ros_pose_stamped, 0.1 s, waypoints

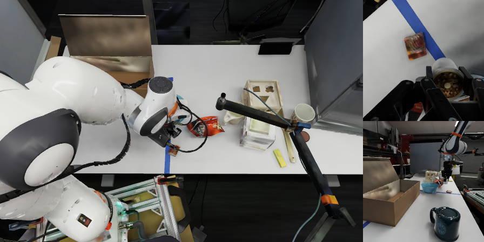R 231 -309 123, 1 1 -100, 80 60 1, 41. Camera -167 -259 1012, 43 -13 -89, -28 -96 0
pose: {position: {x: 0.2310, y: -0.3092, z: 0.1231}, orientation: {x: 0.446, y: 0.895, z: 0.006, w: 0.003}}
gripper: {position: 0.0407}

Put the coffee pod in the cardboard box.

pose: {position: {x: 0.2229, y: -0.2994, z: 0.1313}, orientation: {x: 0.445, y: 0.896, z: -0.003, w: 0.000}}
gripper: {position: 0.0000}
